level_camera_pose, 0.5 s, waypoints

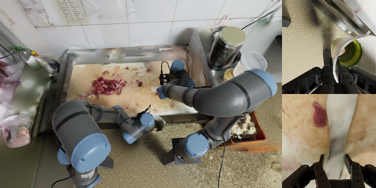R 212 1044 573, 0 100 0, 5 0 100, 47. L 55 1100 289, 9 99 9, 72 -13 68, 8. Camera 1058, -1 89 46, 100 1 0
R553761393500600500505500600047 L514775322509599509572487568008

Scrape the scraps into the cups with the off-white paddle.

R551761385500600500503500600047 L514775322509599509572487568000
